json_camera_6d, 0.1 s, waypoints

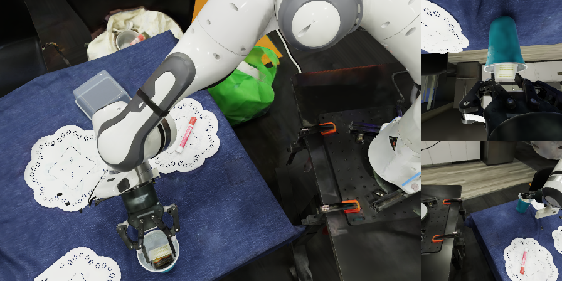R -114 254 935, 31 94 14, 93 -33 14, 56. Camera 1090, 0 -42 -91
{"arm": {"position": [-0.114, 0.254, 0.935], "rotation": [-0.178, -0.090, 0.980, 0.935, -0.327, 0.139], "gripper": 0.056}}

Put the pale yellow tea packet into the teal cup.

{"arm": {"position": [-0.119, 0.260, 0.941], "rotation": [-0.195, -0.103, 0.975, 0.932, -0.330, 0.151], "gripper": 0.063}}
